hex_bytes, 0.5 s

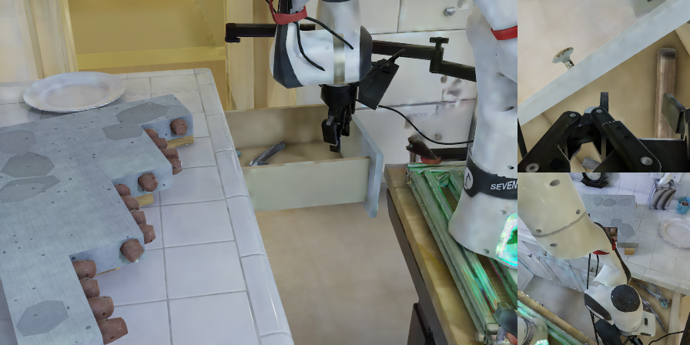R 178 656 1242, 11 97 21, -43 23 -87, 56. Camera 569, 0 51 86, 100 0 0

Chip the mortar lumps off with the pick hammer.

56B8FE74C75A72E78858C
